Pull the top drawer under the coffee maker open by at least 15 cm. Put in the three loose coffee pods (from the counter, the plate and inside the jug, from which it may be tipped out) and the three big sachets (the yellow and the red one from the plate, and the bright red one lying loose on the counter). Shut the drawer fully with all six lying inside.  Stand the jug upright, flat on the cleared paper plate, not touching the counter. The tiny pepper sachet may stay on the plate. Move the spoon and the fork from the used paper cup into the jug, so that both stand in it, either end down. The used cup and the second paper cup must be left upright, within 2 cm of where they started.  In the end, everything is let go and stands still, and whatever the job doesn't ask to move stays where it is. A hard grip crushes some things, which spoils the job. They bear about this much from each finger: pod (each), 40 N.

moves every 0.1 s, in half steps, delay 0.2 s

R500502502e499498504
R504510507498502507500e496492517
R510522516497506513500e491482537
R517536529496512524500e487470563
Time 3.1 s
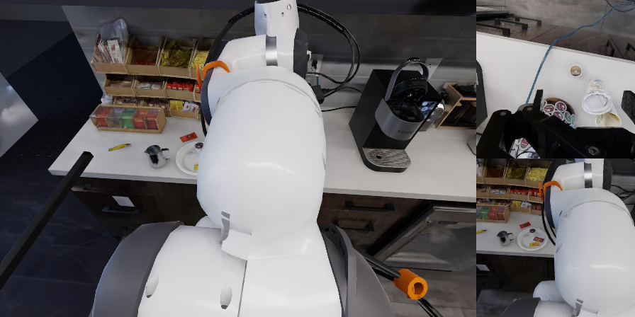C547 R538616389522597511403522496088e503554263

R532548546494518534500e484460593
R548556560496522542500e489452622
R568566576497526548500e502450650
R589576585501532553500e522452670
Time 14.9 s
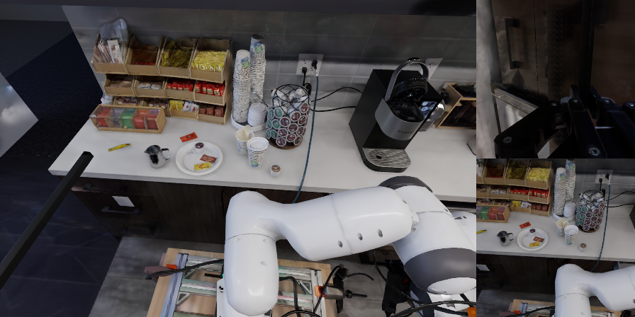C547 R652746333505563577507423563014e587604301

R497502472497498495517
R498502474497498495517
R494498483501498496510
R492496492
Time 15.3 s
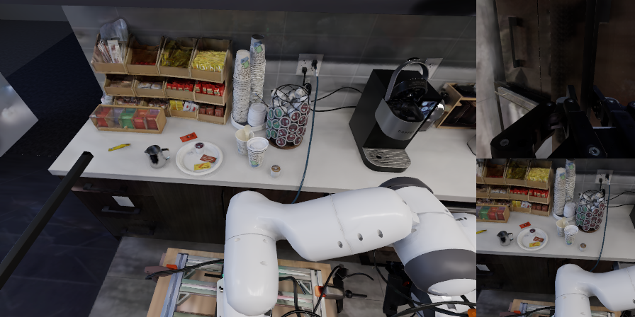C547 R653746331505564576507423564022e587604301

R491496498
R490496500
R491496504
R491496504
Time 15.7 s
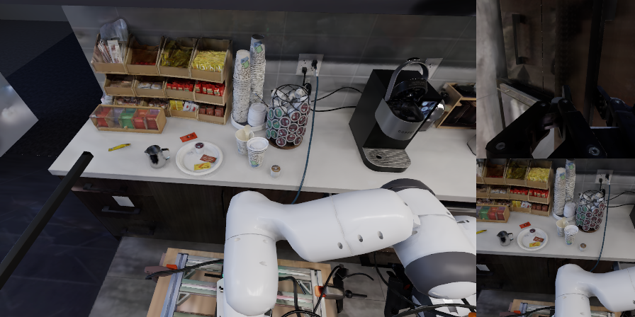C547 R653747328506565576505424565032e587604300

R491496506
R491498506
R493496506
R497496505
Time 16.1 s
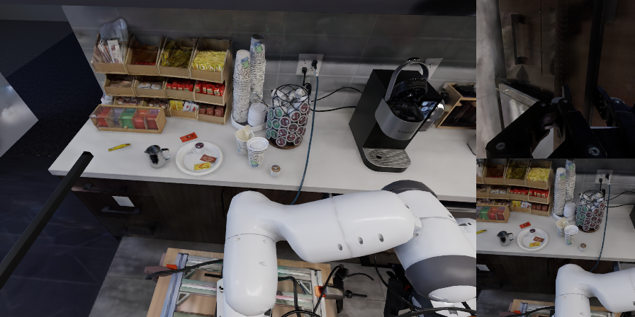C547 R652747328506564576505423564032e587604299

R500496502
R502494501
R502496501
R502496501
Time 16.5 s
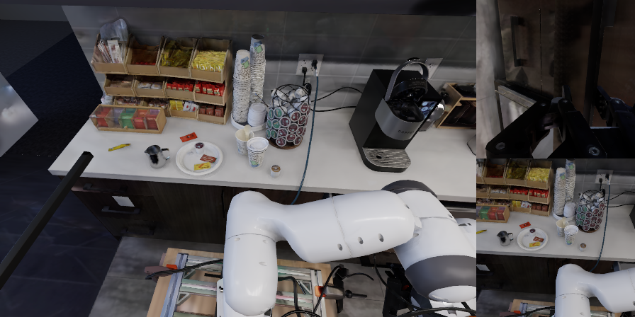C547 R652747328506564577505423564032e587604299

R502496501
R502496500
R502496500
hold
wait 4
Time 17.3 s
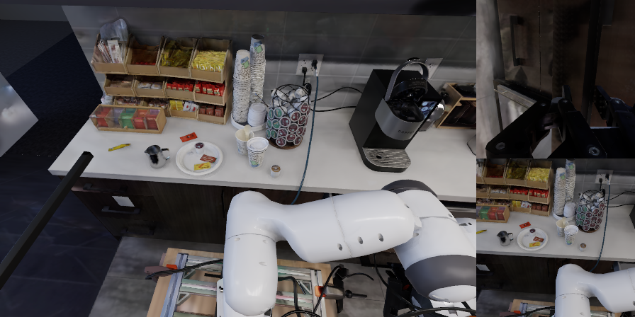C547 R652746328506564577505423564032e587603299

R498482482
R495464462
R482430461495490497500
R469402468492480492500
R451384502488468486500
R438374532487460483500
R421380557485454479507
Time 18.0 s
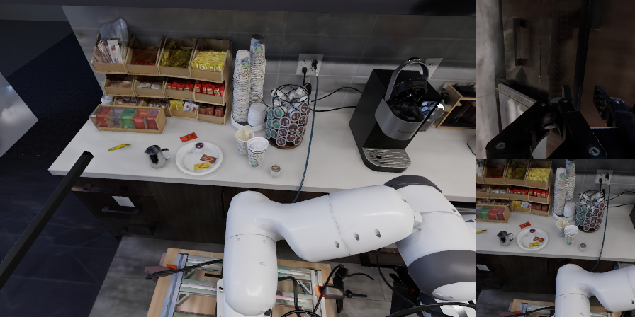C547 R650738324503565576499424565032e585597299

R410388570483452480507
R403400574480452478508
R402410570478452477500
R410426561480456476505
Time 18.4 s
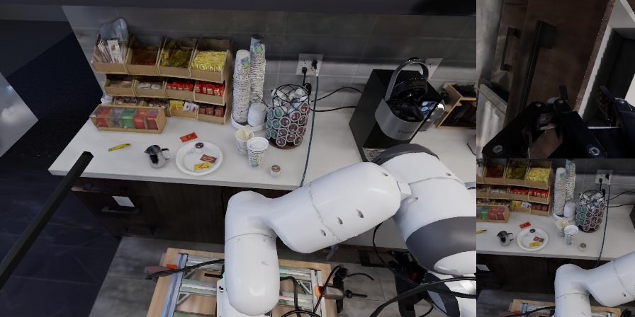C547 R643722330494568573480427566039e578582303

R418438553480458476500
R437456536485468479500
R443462535485468479500
R444466539485468479500
